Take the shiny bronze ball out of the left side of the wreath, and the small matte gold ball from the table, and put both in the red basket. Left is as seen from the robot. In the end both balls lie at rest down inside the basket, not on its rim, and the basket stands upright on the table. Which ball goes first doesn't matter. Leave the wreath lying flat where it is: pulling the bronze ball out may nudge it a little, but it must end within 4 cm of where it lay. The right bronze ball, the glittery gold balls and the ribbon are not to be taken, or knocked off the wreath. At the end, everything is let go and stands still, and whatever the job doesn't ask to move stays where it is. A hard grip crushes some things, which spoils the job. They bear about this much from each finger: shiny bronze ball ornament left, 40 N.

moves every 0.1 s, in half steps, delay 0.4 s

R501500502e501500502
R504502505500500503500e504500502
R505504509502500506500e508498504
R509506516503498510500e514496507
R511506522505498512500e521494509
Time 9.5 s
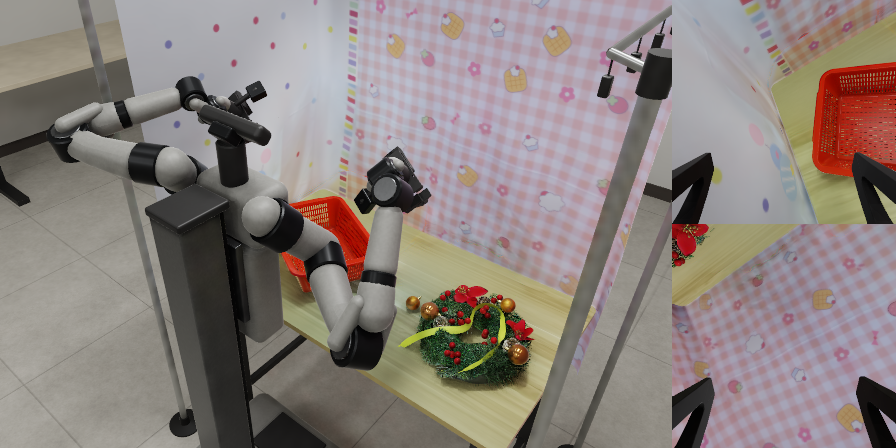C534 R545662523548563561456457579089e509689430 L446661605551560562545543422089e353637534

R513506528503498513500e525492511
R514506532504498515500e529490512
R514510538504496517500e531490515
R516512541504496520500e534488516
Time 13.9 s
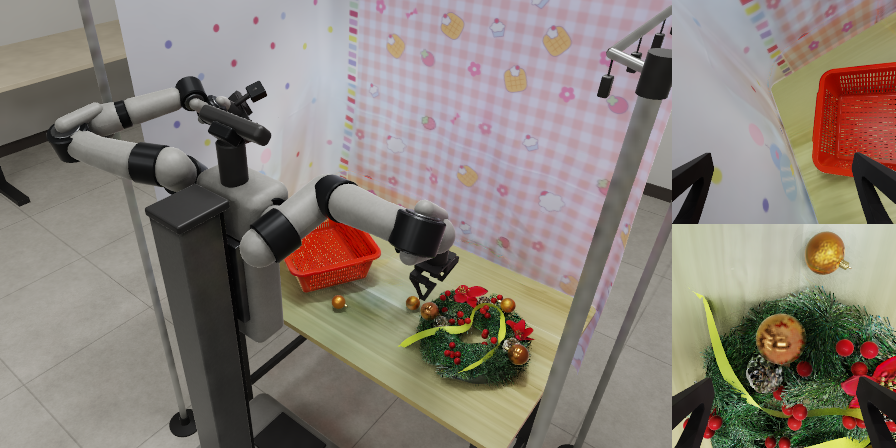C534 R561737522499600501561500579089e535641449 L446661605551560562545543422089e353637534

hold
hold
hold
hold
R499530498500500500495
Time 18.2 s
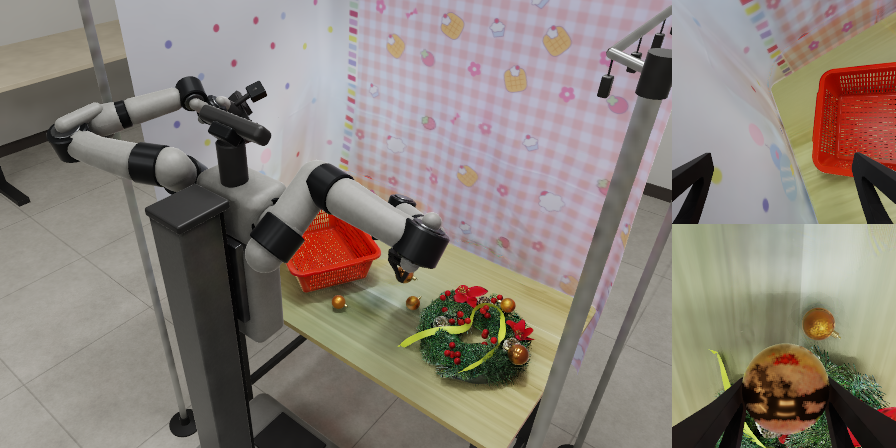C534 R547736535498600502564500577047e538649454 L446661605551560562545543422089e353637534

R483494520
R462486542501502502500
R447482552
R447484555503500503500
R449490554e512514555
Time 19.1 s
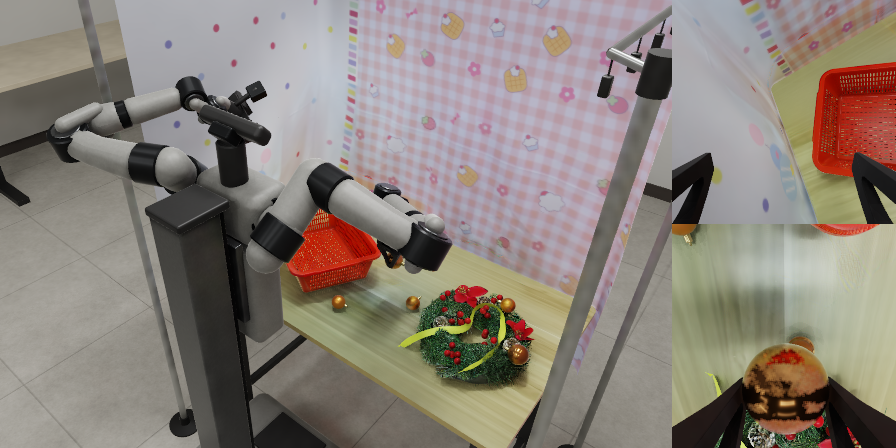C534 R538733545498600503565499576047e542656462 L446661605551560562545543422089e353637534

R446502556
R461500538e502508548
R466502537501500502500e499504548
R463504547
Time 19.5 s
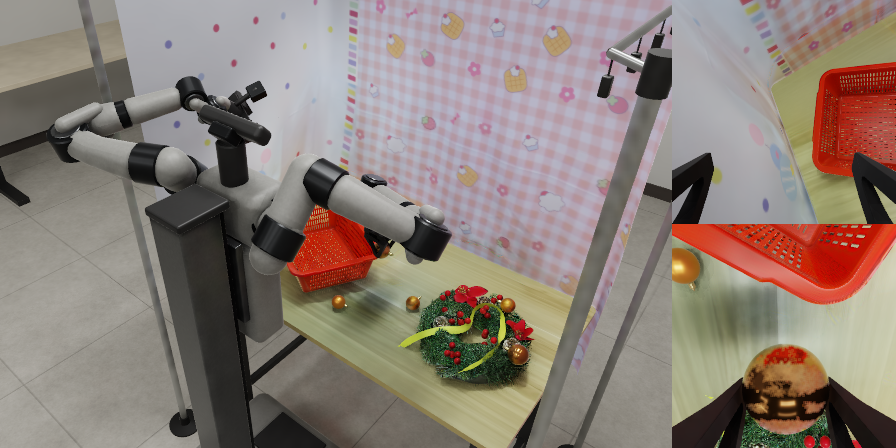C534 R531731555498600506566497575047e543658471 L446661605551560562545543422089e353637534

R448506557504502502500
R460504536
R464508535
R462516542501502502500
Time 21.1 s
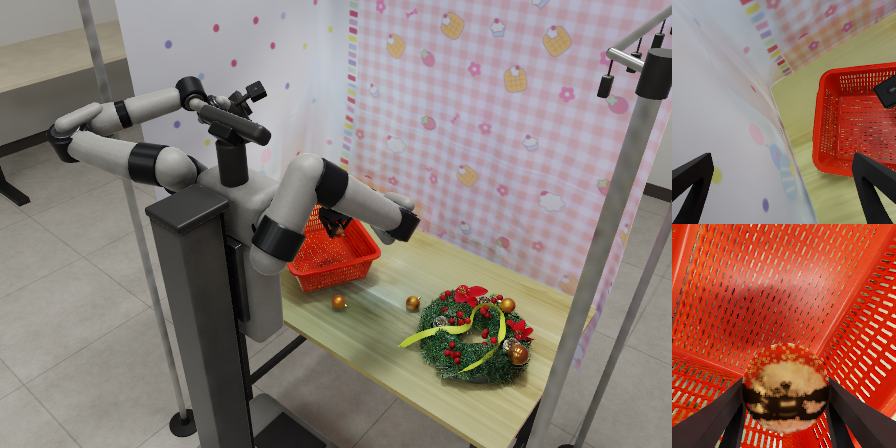C534 R501740588495599512568495573047e535677511 L446661605551560562545543422089e353637534

R463548537
R464534525e474514525
R479528518e482508515
R489528512501500502500
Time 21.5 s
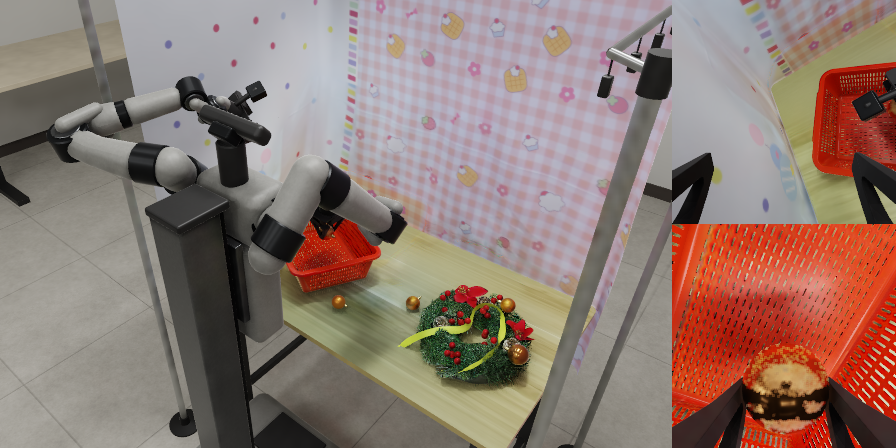C534 R493747596494599513569495572047e528684519 L446661605551560562545543422089e353637534

R492530509
R492530506501502502500
R494520508
R492516506
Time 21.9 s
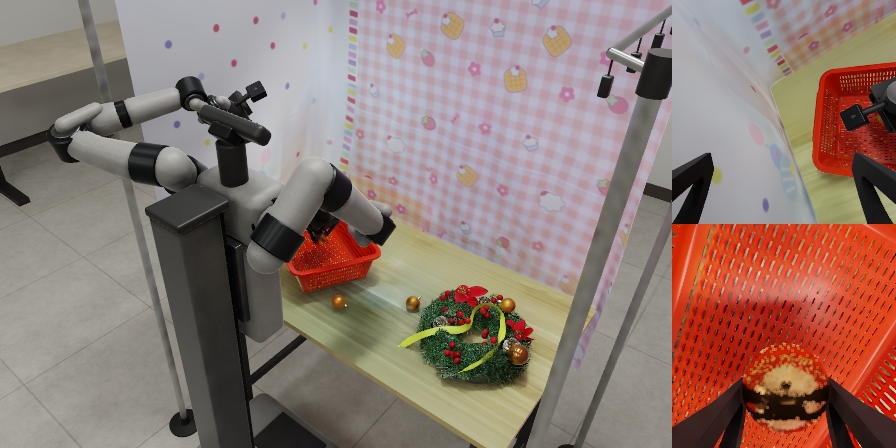C534 R488754601493599514570495572047e523688523 L446661605551560562545543422089e353637534

R496514508
R497514505
R497514505
R497512505
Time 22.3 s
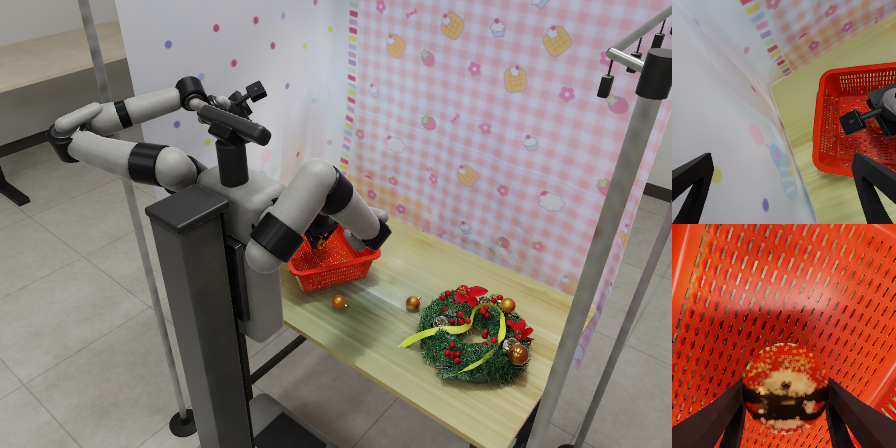C534 R487760602492599514570495571047e520692523 L446661605551560562545543422089e353637534

R498508504503500500519
R498502504503500500519e503492503
R501502502502500499512e503490503
R506500500
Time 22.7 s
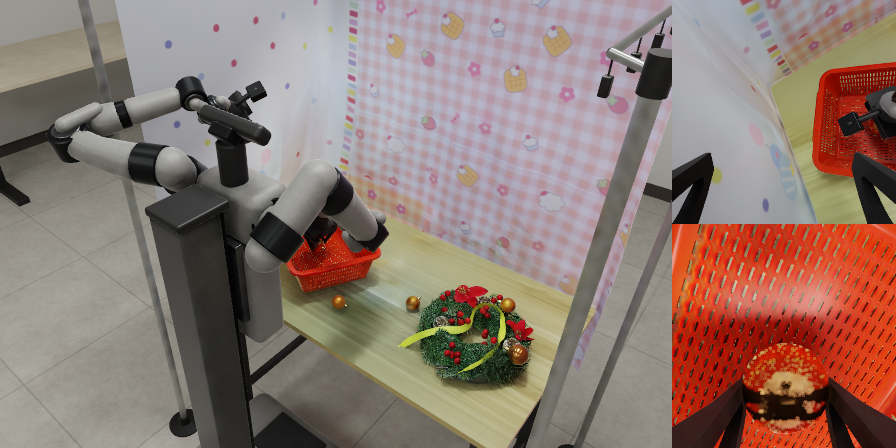C534 R486763603492599515570495571047e519693524 L446661605551560562545543422089e353637534

hold
hold
hold
hold
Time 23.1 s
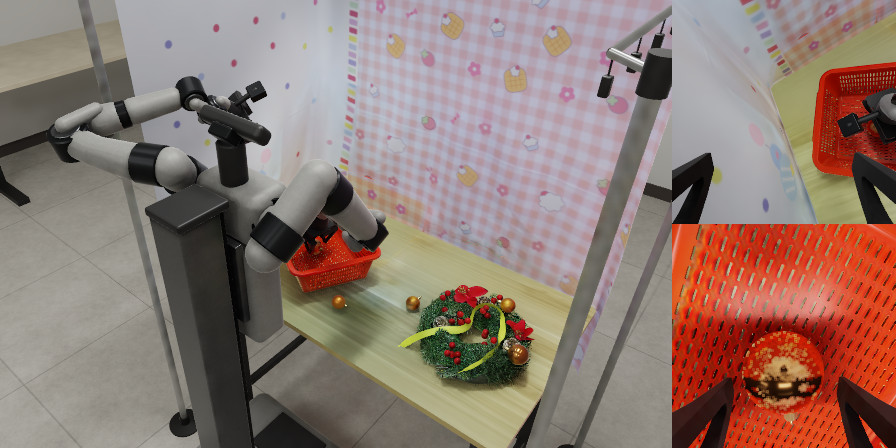C534 R485763603492598516570495571064e519693524 L446661605551560562545543422089e353637534

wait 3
R500470494
R501438492
R505412475
R516406457
R530418436504506505500
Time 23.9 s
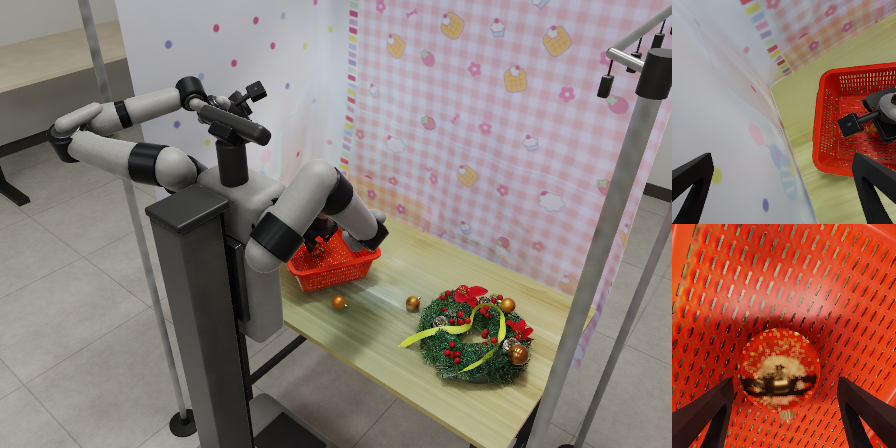C534 R486763603493598516570494571064e520692524 L446661605551560562545543422089e353637534

R533430425509510508500
R532458420509512508500
R529480423508512506500
R526482428508510506500
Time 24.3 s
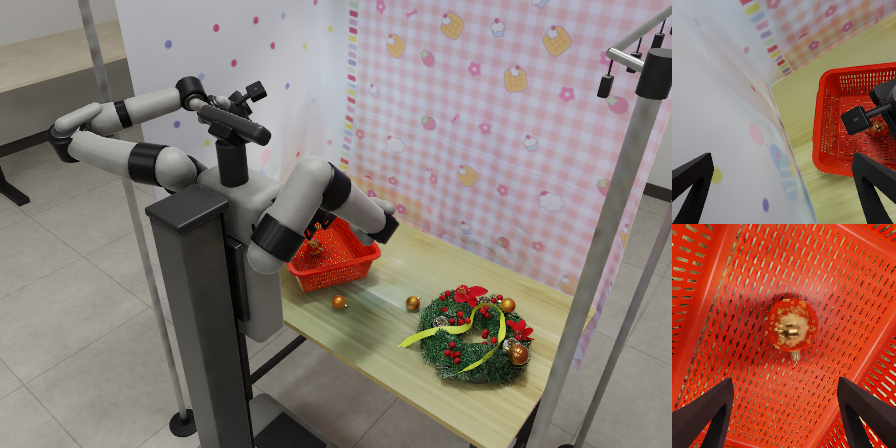C534 R486745597492598518569493572064e526686520 L446661605551560562545543422089e353637534

R526486428508510506500
R527492427508510506500
R525500421505508506500
R525504424507508505500e528454400
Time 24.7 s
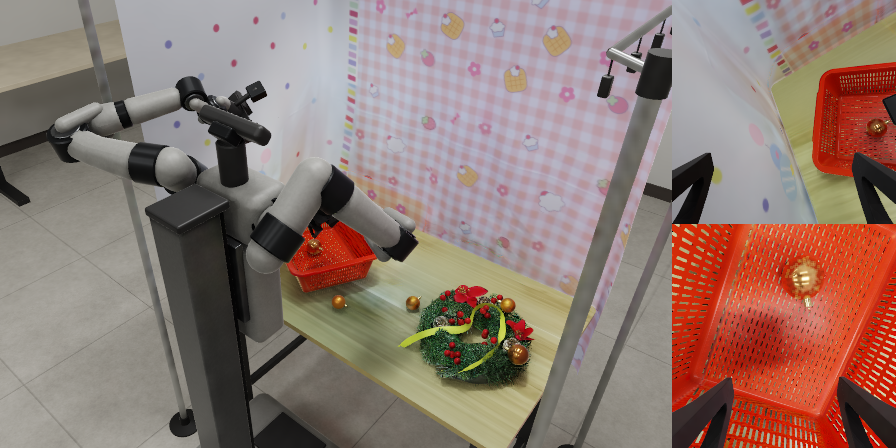C534 R490736585488596526574491567064e534687507 L446661605551560562545543422089e353637534

R522506427508508506500e535386402
R536504428508512504500
R543508430508512501500
R539514431508510501500
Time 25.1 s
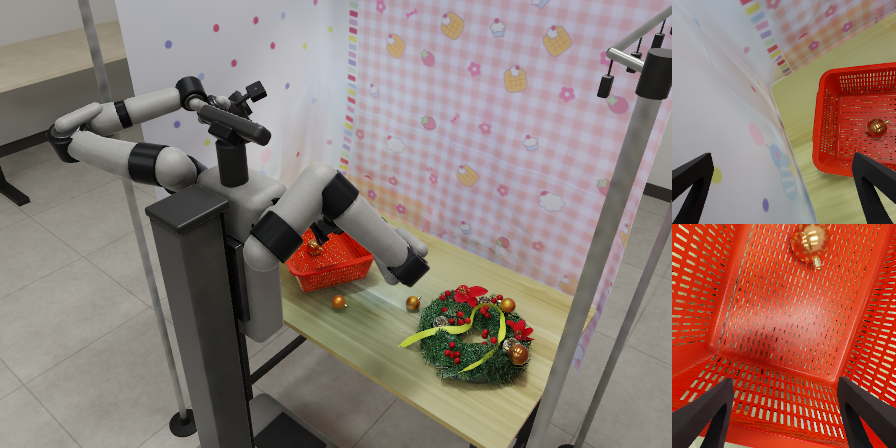C534 R495733569484593534578490562064e539686486 L446661605551560562545543422089e353637534

R535516433510508502500
R533524440511508501500
R525536440508508504500
R515540446508508506500e475462464
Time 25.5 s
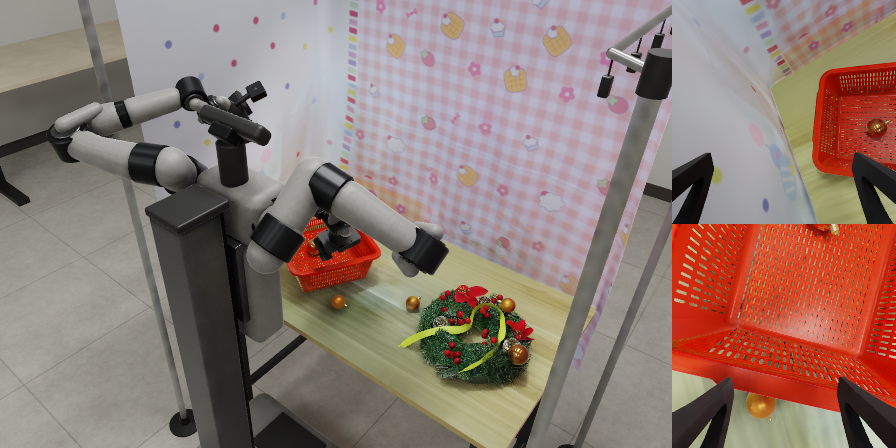C534 R498735555481589540582492557064e542664468 L446661605551560562545543422089e353637534

R510530463504506505500e483470486
R520522486506504498500
R514518504509504498500
R502532490504504502500
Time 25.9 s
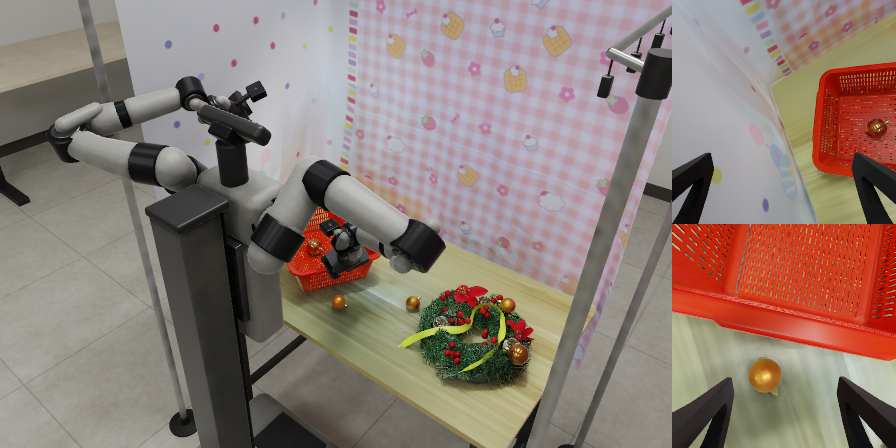C534 R502741544480585549585490552064e537652455 L446661605551560562545543422089e353637534

R499530490
R499520496504502502500
R499514498e503500513
R497514497504502502500e503500513
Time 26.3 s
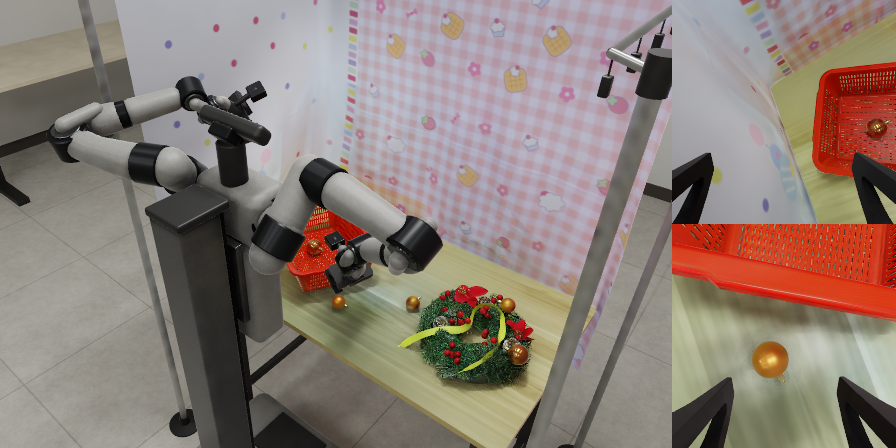C534 R505745540481583552586489549064e535649453 L446661605551560562545543422089e353637534

R504510505
R506508508
R503510500503502500500
R501506502
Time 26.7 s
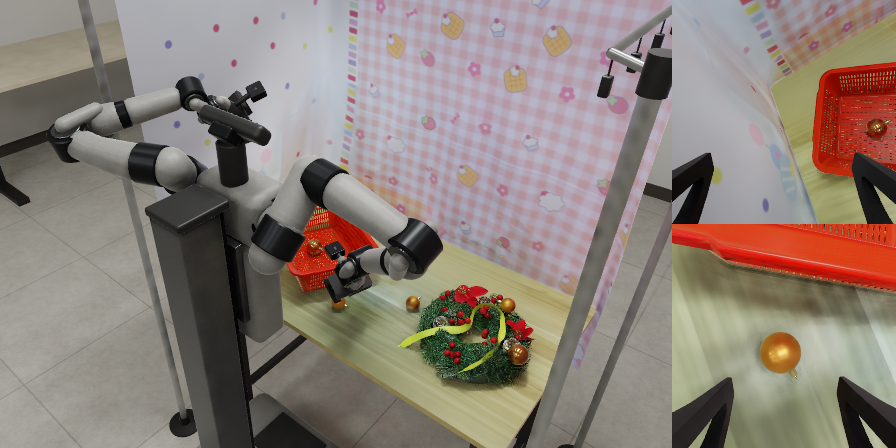C534 R504752537480583553587490548064e535651454 L446661605551560562545543422089e353637534

hold
R501498504
R501498504
R501498504
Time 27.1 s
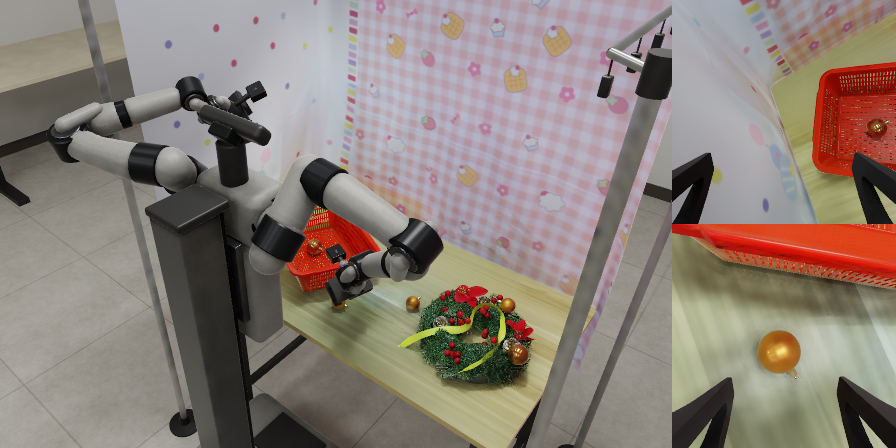C534 R505753537480581555588490547064e536652455 L446661605551560562545543422089e353637534

R501498504
hold
hold
hold
hold
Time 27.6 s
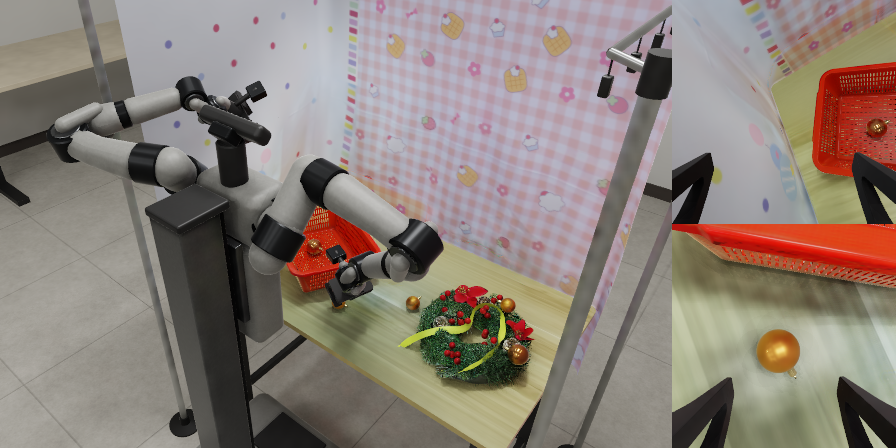C534 R505754537481581555588490546064e536652455 L446661605551560562545543422089e353637534

R494522508
R487544516
R481556518
R480554520
R487542516
R491530511
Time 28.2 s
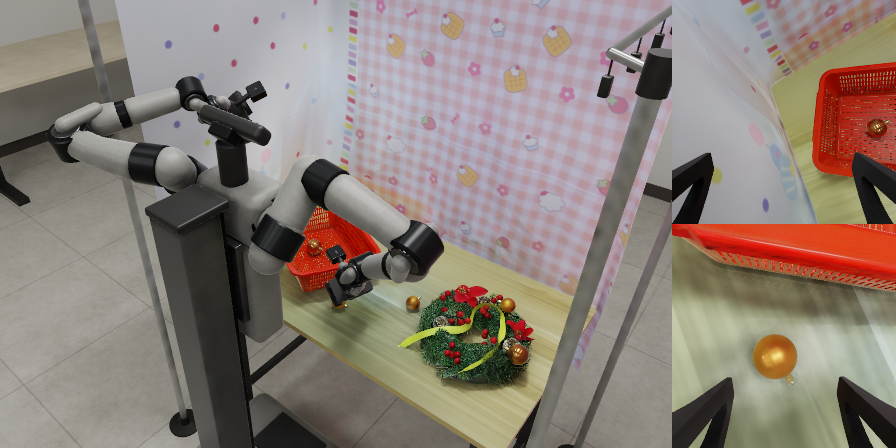C534 R505756539481581556588488546064e537655457 L446661605551560562545543422089e353637534

R497516503498500501495
R500508497497500500495e499510496
R500506494497500500492
R498504494496500501492
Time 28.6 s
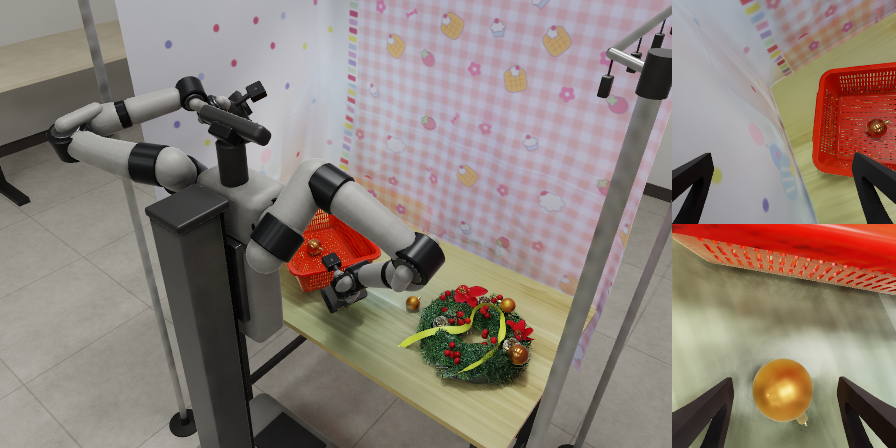C534 R502764543481580556588488547064e539665462 L446661605551560562545543422089e353637534

R498504491496500501492
R498504491497500503492
R499502493498500501492
R499502496498500501492
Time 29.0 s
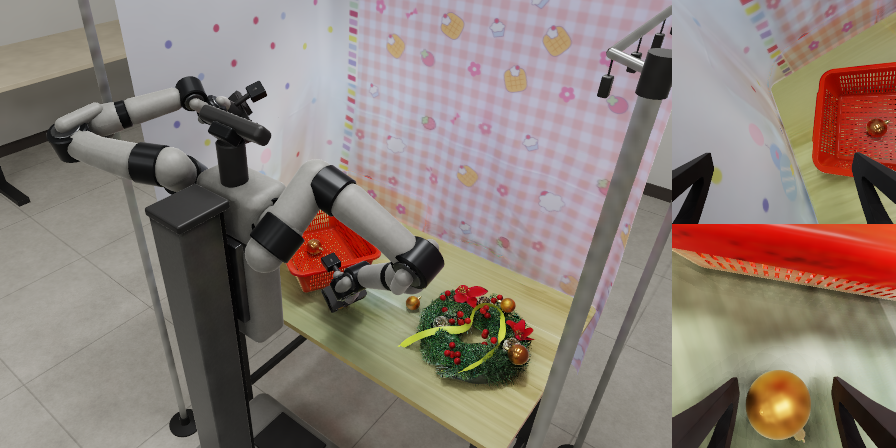C534 R502766545481580557588488546058e539668463 L446661605551560562545543422089e353637534

R499500498498500501492
R497500500500500500492
R500500500500500500492
R500500500500500500495
